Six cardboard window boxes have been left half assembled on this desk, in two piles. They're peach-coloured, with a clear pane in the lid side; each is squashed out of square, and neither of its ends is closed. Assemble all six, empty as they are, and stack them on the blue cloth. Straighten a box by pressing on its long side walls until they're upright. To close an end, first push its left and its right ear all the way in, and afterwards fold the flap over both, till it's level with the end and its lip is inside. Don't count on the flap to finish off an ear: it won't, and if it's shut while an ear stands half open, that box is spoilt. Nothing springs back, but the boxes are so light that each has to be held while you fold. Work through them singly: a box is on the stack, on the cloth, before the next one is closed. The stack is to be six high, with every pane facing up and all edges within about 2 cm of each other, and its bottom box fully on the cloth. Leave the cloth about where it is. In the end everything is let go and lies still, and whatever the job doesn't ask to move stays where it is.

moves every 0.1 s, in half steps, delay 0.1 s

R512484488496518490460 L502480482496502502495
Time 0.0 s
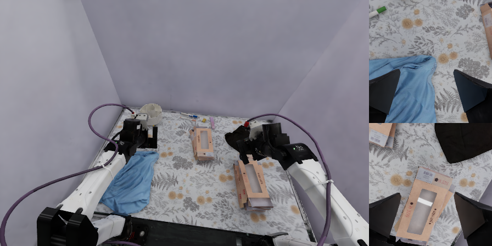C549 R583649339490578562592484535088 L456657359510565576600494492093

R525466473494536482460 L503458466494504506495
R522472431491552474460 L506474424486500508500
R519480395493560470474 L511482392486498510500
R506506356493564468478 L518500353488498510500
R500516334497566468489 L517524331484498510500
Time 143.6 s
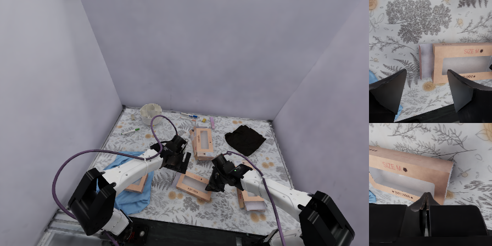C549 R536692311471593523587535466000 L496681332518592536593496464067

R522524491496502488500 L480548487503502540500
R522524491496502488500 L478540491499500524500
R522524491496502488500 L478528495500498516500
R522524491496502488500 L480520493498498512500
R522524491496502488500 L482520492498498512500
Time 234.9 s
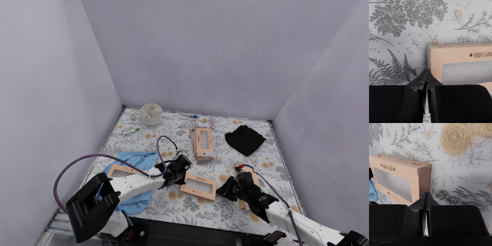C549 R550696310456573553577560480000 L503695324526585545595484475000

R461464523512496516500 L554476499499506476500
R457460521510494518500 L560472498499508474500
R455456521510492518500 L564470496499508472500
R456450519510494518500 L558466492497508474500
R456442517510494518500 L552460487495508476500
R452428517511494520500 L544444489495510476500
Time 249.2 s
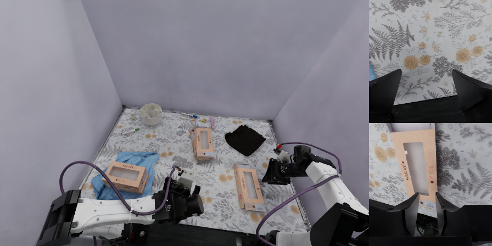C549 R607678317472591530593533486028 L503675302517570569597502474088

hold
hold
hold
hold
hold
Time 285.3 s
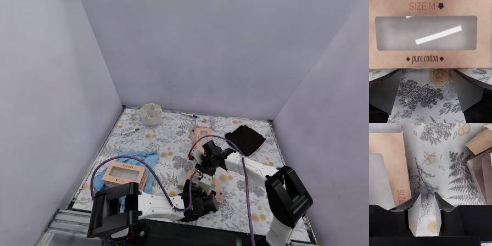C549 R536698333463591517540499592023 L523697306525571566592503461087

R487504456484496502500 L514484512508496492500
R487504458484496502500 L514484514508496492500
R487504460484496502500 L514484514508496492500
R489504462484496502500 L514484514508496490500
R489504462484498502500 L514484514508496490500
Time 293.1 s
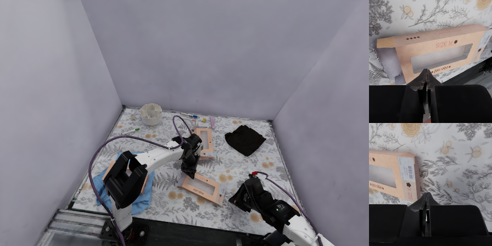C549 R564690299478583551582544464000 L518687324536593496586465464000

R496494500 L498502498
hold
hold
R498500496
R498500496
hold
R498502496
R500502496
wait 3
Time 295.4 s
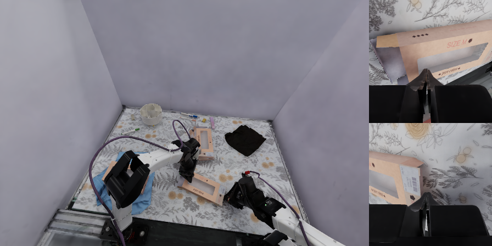C549 R558697302473583549580548464000 L515693321534594494587466464000

R477456529500508486500 L490522508504504506500
R469454533502508490500 L490522508504504506500
R461454535504506494500 L490522508504504506500
R451456539506506498500 L490522508504504506500
R439458534506494510500 L490522508504504506500
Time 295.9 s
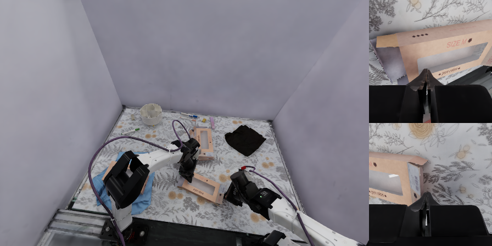C549 R557692302489590543588529463000 L515693321534594494587466464000

R423458528509484522500 L490522508504504506500
R455450551521486545500 L490520508504504506500
R488440576534488565500 L490520508504502506500
R513458612534500563500 L490522508504502506500
R540484641535512545500 L490522508502502506500
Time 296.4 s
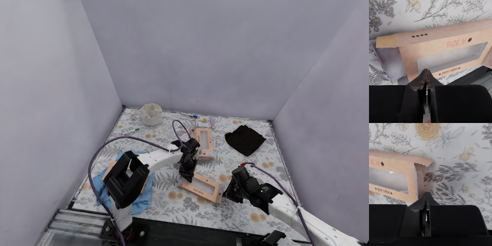C549 R559687309474584548581546462000 L515693321534594494586466463000

R521506599521502521500 L490522508502502506500
R501514550510494512500 L490522508502502506500
R487494522512490508500 L490520508502502506500
R488488514512492506500 L490520508502502506500
R492494508508494504500 L490520508502502506500
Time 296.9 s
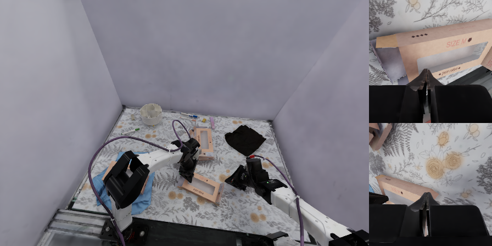C549 R562689321469579554575554463000 L516693321534594494586466463000

R496496506506496502500 L490520508502502506500
R498498504 L490520508502502506500
L490522508502502506500
L490522508502502506500
R502504496 L490520508502502506500
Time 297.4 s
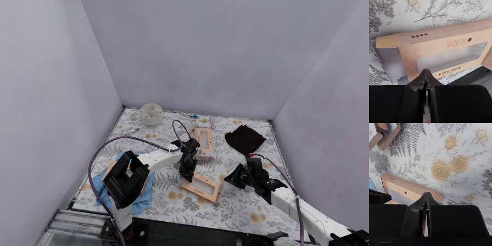C549 R562688322467577555576556467000 L516693321535594494586466463000

R502506496 L490520508502502506500
R502506494 L490522508502500506500
R502506496 L490522508502500506500
R502504496 L490522508502500506500
L490520508502500506500
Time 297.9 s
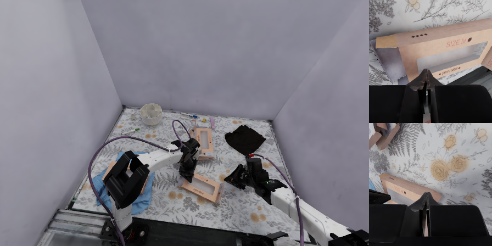C549 R562688322468577555576556466000 L516693321535594494586466463000

L490520508502500506500
L490522508502500506500
R504530498 L486520504502500506500
R508560496496502500500 L482520500502500506500
R506574490494506496500 L482520500502500506500
R504572490494510494500 L482520500502500506500
R494534490502510496500 L482522500500500508500
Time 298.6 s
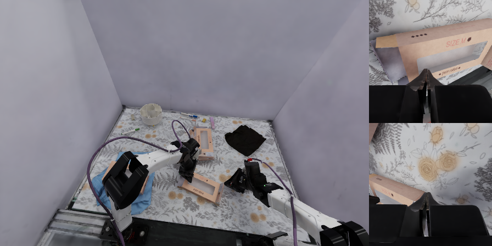C549 R563698318469580551576553463000 L516693321536593495586465462000

R488506488508510498500 L482522500500500508500
R487500474504510498500 L482522500500500508500
R491504460498510496500 L482522500500500508500
R487502470498510498500 L482522500500500508500
R483504480500510498500 L482522500498500510500
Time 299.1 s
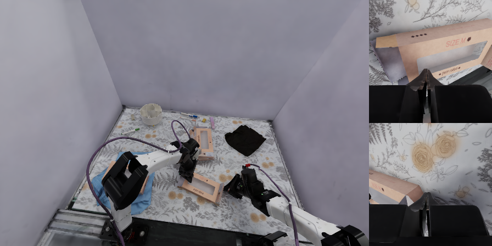C549 R559699313469578554577554466000 L516693321536593495586465462000

R474496505502508500500 L482522500498500510500
R467488525504508502500 L482522500498500510500
R467484535506508502500 L482522500498500510500
R469484537504508502500 L482522500498500510500
R486492516500508498500 L482522500498500510500
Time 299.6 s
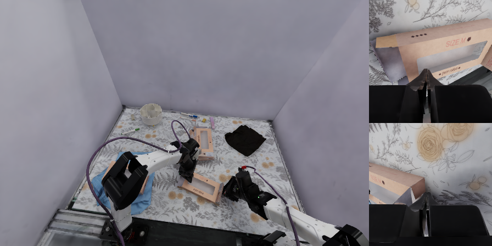C549 R554699312468579553577554467000 L516693321536593495586465462000

R502506492494506494500 L482522500498500510500
R535500455490514494500 L482522500498500510500
R564492422484522494500 L482522500498500510500
R552474407492528494500 L482522500498500510500
R524462407500530494500 L482522500498500510500
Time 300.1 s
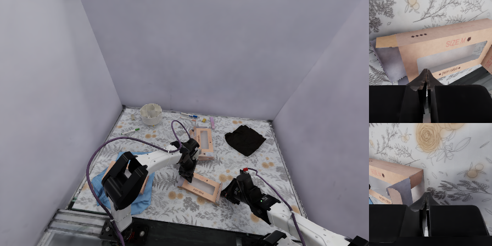C549 R557693303469576557575556464000 L516693321536593495586465462000

R483480406500516494500 L482522500498500510500
R461506401498504494500 L482522500498500510500
R476548423492500490500 L482522500498500510500
R487574444492498486500 L482522500498500510500
R514568494492504488500 L482522500498500510500
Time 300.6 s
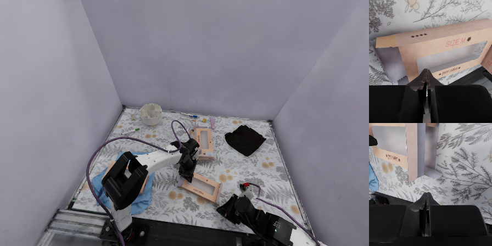C549 R547694286463576553578557473000 L516693321536593495586465462000

R521544529496506496500 L482522500498500510500
R516504562502510506500 L482522500498500510500
R514488572506510508500 L482520500498500510500
R498484560506504506500 L482522500498500510500
R483478554508500506500 L482522500498500510500
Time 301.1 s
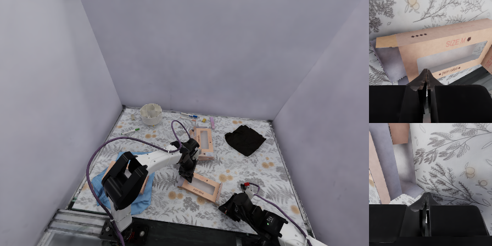C549 R553700293469578554576555464000 L516693321536593495586465462000

R471476549510502502500 L482522500498500510500
R463476553512506502500 L482522500498500510500
R453474551514506504500 L482522500498500510500
R445476549516504508500 L482522500498500510500
R453484523504494510500 L482522500498500510500
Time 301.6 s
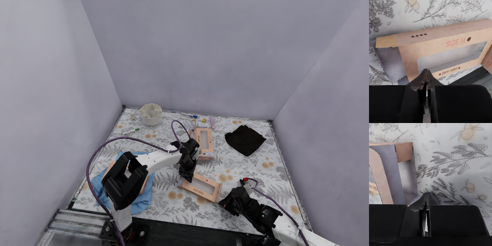C549 R550699299472579555579552466000 L515692321536593495586465462000

R478498501494492504500 L482522500498500510500
R530486483488498494500 L482522500498500510500
R567474468486504484500 L482522500498500510500
R565436476489504480500 L482522500498500510500
R544404487493500478500 L482522500498500510500
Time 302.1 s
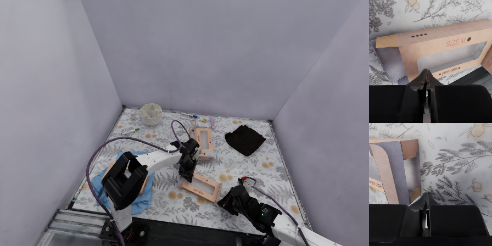C549 R554695296472580554578551464000 L515692321536593495586465462000

R522430491491498480500 L482522500498500510500
R520468489489500480500 L482522500498500510500
R528510483488502482500 L482522500498500510500
R526516487490502484500 L482522500500500510500
R518506498496502488500 L482522500498500510500
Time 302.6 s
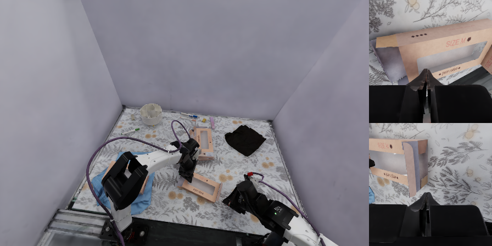C549 R555686295475582551581546465000 L515692321536593495586465462000

R512502502498502490500 L482522500498500510500
R508500504500504492500 L482522500498500510500
R504494508 L482522500498500510500
R502492508 L482522500498500510500
R500494506 L482522500498500510500
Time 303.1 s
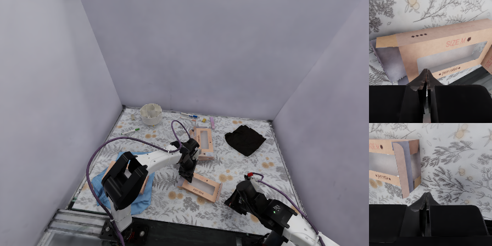C549 R557687295480584550583542463000 L515692321536593495586465462000

R498498502 L482522500498500510500
L482522500498500510500
L482522500498500510500
L482522500498500510500
L482522500498500510500
L482522500498500510500
L482522500498500510500
R476522507505500522500 L482522500498500510500
R454544511511500540500 L482522500498500510500
